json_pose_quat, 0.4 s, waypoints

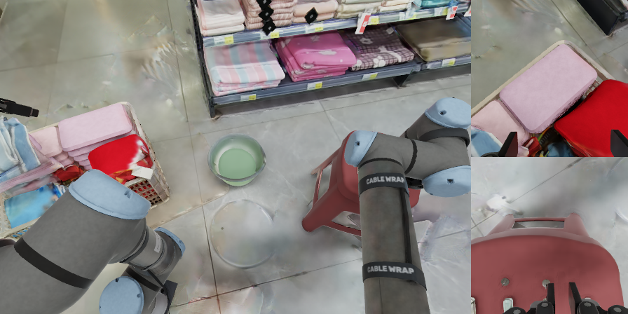R 522 -363 463, 0 0 -100, 3 100 0, 17. L 373 678 604, 48 0 -88, 0 -100 0, 87. Camera 87 -38 1171, 47 14 -87, 28 -96 0
{"right": {"position": [0.522, -0.363, 0.463], "rotation": [0.001, -0.013, -1.000, -0.001], "gripper": 0.017}, "left": {"position": [0.373, 0.678, 0.604], "rotation": [0.002, 0.969, 0.002, 0.247], "gripper": 0.087}}

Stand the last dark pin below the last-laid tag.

{"right": {"position": [0.495, -0.294, 0.523], "rotation": [-0.001, -0.013, -1.000, -0.001]}}
